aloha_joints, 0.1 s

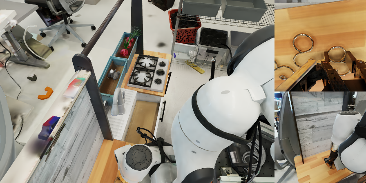R joints 27 57 -5 -112 -1 177 27, 554 211 124, 16 -1 -99, 3 100 0, 35. Camera 453 380 945, 19 -61 -77, -95 -30 0
[0.474, 0.988, -0.095, -1.951, -0.017, 3.087, 0.474, 0.39]

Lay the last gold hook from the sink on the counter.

[0.480, 0.966, -0.099, -1.968, -0.016, 3.082, 0.487, 0.55]
